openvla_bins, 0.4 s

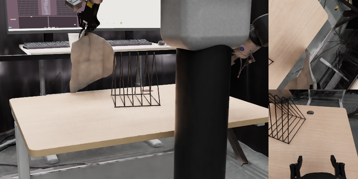R 260 -66 1225, -42 40 81, 86 -10 50, 70. L -189 -219 1396, -33 74 58, -81 -54 23, 9. Camera 320, 0 -98 -20

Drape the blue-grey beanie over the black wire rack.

128 128 128 128 128 128 255 143 109 141 131 168 145 0
